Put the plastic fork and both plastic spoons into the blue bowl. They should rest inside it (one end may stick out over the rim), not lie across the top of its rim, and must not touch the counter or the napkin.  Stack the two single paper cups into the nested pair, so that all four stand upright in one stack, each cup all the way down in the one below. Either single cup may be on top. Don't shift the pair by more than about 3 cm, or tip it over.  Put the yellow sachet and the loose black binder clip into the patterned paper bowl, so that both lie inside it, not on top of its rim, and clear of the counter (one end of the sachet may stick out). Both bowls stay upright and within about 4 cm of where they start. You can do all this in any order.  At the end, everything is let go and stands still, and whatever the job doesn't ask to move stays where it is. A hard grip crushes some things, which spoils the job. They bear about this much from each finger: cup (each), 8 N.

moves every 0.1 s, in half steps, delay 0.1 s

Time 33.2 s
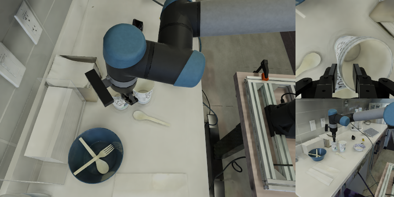C564 R482635324485597520442475578022

R639460565500366500500
R659476580501342502500
R648504578501352502500
R637528575502364504500
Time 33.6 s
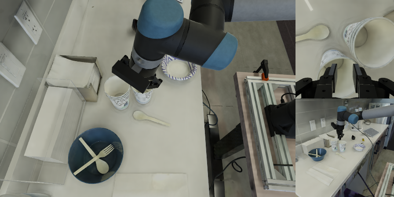C564 R497631331479597510411476540022

R600548557502394504500
R564562538502424504500
R534550521501454502500
R516536510501474502500
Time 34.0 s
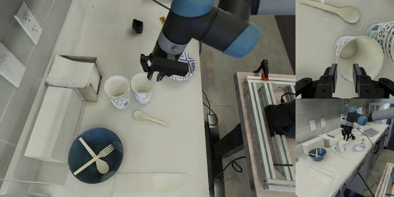C564 R508637338476597500403476500022

R507520506501488502500
R504510503501494502500
R503506501
R501502502
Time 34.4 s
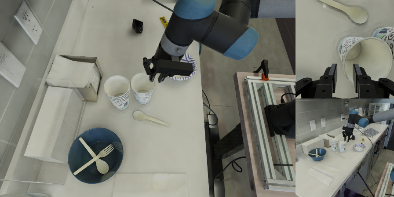C564 R509639338475597499403475495022

hold
hold
hold
hold
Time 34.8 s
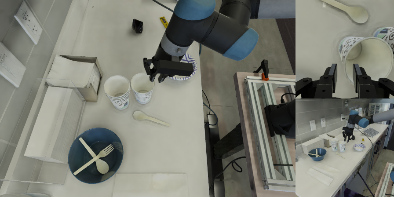C564 R509639338475597499403475495022

R496514500
R491530500
R488542499
R486550498
R488548497
R489542496
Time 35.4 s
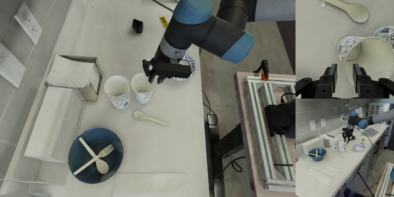C564 R508643339474597499404474495022

R491532495
R494524496
R496516495
R498512496
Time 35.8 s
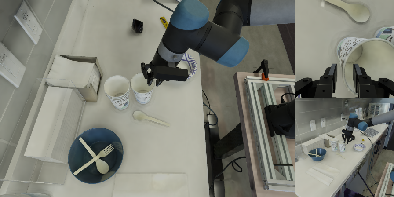C564 R507646339474597499404474495022

R500510496
R500508496
R500506496
R498504496
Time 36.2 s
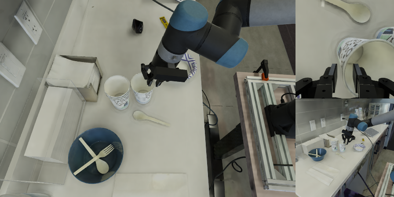C564 R507647339474597499403474495022

hold
hold
hold
hold
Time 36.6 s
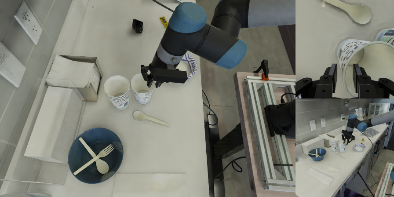C564 R507648338475597499403475495022

hold
R501498502498500501484
R501498502498500501484
R501498502498500501484
hold
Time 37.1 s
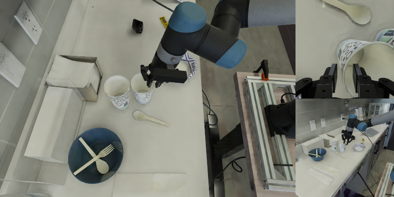C564 R507648338475597499403475495013

R501498502500500500493
hold
hold
hold
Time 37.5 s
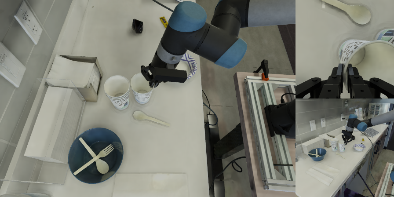C564 R507647338475597498403475495006

R511482504
R519468507
R518430505
R513398505
R503366501
R495346498
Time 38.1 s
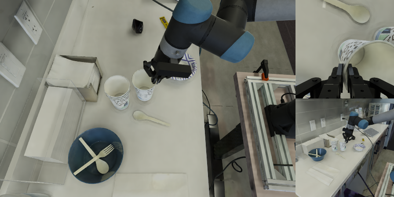C564 R509639339475597499403475495006

R485334496
R480328494
R457336485
R437344479
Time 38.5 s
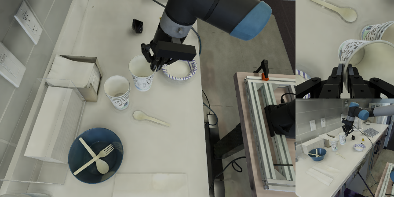C564 R507619339475597499403475495006

R404376470
R378406462
R378448462
R388482464
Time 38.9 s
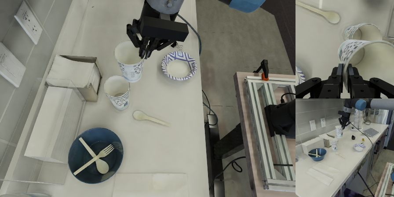C564 R495604336474597499403474495006

R418518472
R447544481
R470544488
R482536491
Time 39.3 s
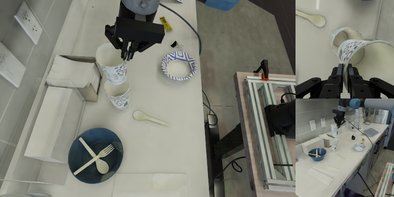C564 R486605333474597499403474495006

R490526494
R493518494
R496514495
R496512495
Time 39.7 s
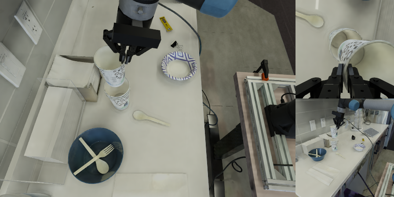C564 R486607333474597499403474495006

R496510495
R498508496
R498504496
hold
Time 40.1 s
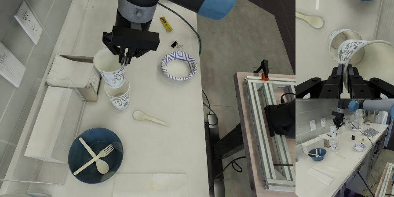C564 R485608333475597499403475495006

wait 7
R500520500
R498542501
R498572501
R498596501
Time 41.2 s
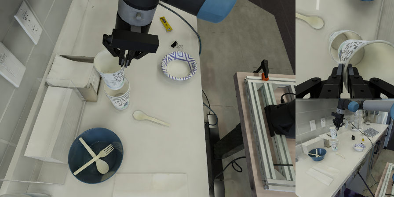C564 R485611332475597499403475495006

R500612500
R500622500
R500614500
R500604500
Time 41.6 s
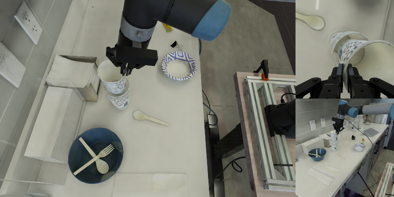C564 R485624332475597499403475495006

R500584500
R500566500
R500546500
R500530500
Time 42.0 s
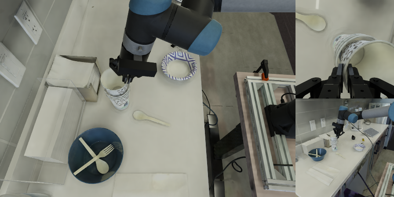C564 R485633332475597499403475495006

R500518500499500498516
R500512500499500498516
R500506500499500498516
R500504500500500500516
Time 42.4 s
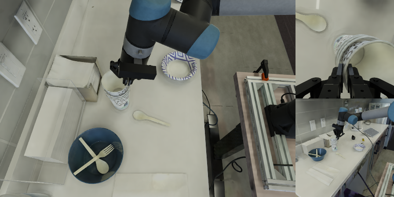C564 R485635332475597499403475495015

R500500500500500500507
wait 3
R508478498499492498500
R515458495500484496500
R534454479501462493500
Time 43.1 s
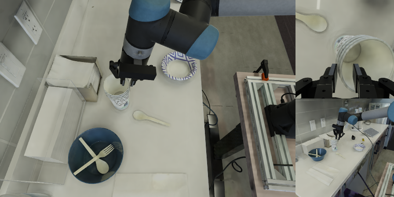C564 R485635332476597498403476494022

R550456465502442490500
R567484446506410484506
R579510429509384478506
R583540419516362477506
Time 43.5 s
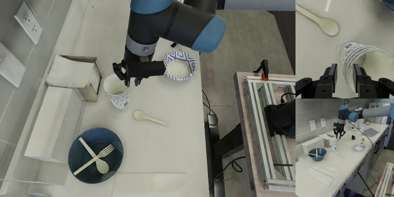C564 R491632328483598494407482467022

R587560412519350475506
R581578418521356479500
R573588426521366483500
R556584445516398488500
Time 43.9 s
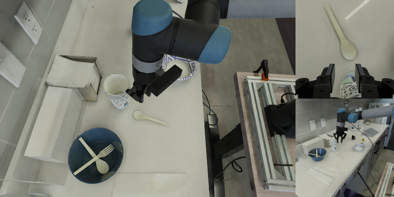C564 R501640318496600495441494419028

R538576462512428492500
R523554478507458497500
R512534488504478498500
R506520493502488499500
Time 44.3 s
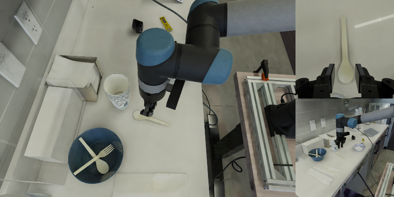C564 R505648314500600499466499406028

R503510496
R501504497
hold
hold
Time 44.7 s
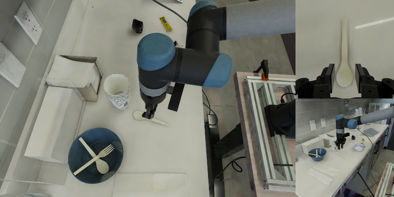C564 R506649313500600499468500405028

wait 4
R501526502
R501552502
R501580502
R501600502
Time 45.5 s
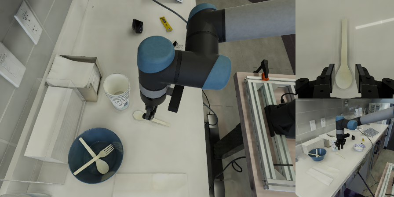C564 R506653313500600500469500405028

R501596502
R501588502
R501568502
R501554502
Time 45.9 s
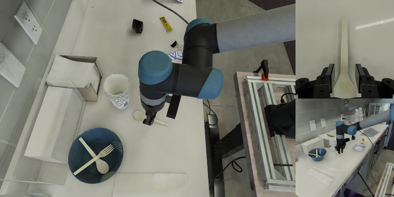C564 R506664313500600500469500405028

R501538502
R501528502
R501518502
R501512502
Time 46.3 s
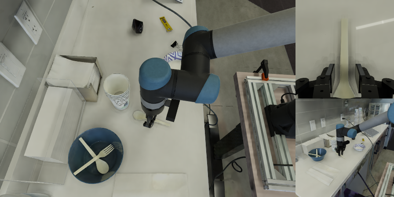C564 R506669313500600500469500405028

R501506502
R501504502
hold
hold
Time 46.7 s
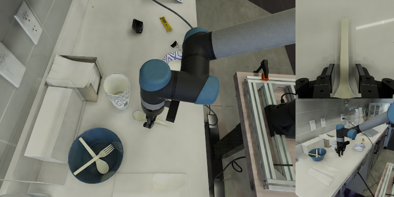C564 R506670313500600500469500405028

hold
R499500503500502500472
R499500503500502500472
R499498503500502500472
hold
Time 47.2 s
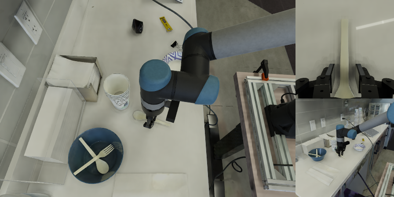C564 R506670313500600500469500405018

R498498501500500500482
R500498500500500500489
R500498500500500500489
R499484498501500502489
R499470498
R480438485503500505490
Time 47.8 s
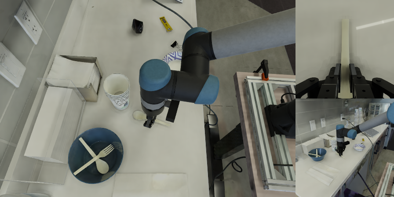C564 R506669313500600500468500405011

R461408474504500509490
R422392446507500519490
R385384421509500524490
R358390401511498532490
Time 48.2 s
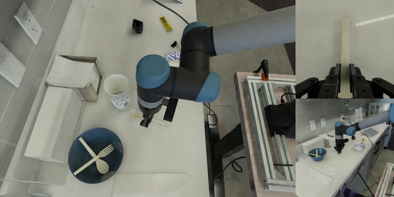C564 R500659310496600502468500405011

R338398386513498536490
R327408378513498538490
R323416374512498539490
R332444378511500537490
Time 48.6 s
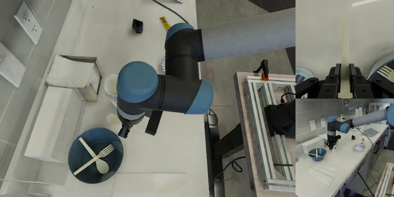C564 R480647297481598507468501405011

R341470383511500532490
R373522405508500527490
R403564426508498523490
R437586450505498515490
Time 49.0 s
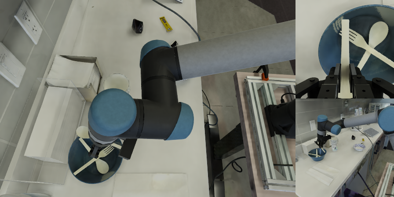C564 R462646285469594511468500405011

R463594469502498510490
R482580480501498506490
R493566486
R498546490
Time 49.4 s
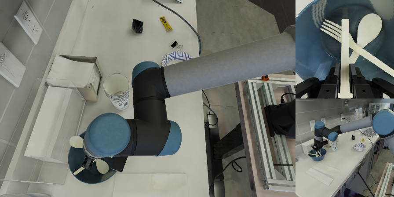C564 R458656282465593512468500405011

R500530491
R501518493500500500515
R503510492500500500515
R503506492500500500515
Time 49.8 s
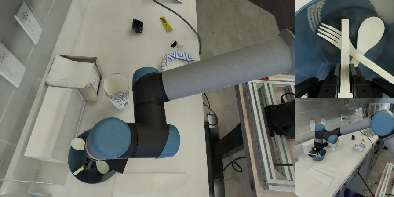C564 R457659282465593512468500405011

R503504492500500500515
R502504495500500500512
hold
hold
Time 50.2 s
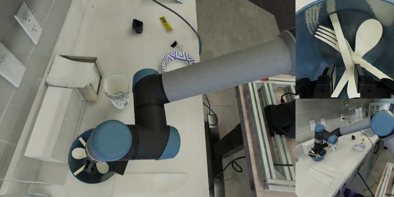C564 R458659281465593512468500405026

hold
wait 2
R508474498
R518450496
R540402496499518498500
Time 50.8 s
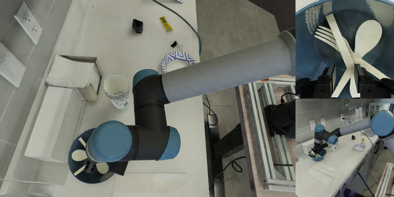C564 R458659281465593512468500405026

R561358498498538496500
R585332520497564495517
R602318543497584493517
R617336584494604492517
